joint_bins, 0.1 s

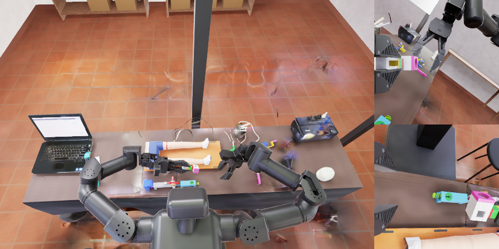R joints -119 -83 122 -130 -41 36 70, 310 -221 152, -22 42 -88, 98 12 -18, 56. L joints -94 54 -120 -101 17 -44 -9, 342 -21 198, -6 -97 -23, -60 22 -77, 18. Camera -82 -1 1339, 53 -2 -84, -4 -100 0

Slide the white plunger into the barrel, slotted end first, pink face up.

128 128 128 128 128 128 128 136 129 124 116 133 147 119 133 10
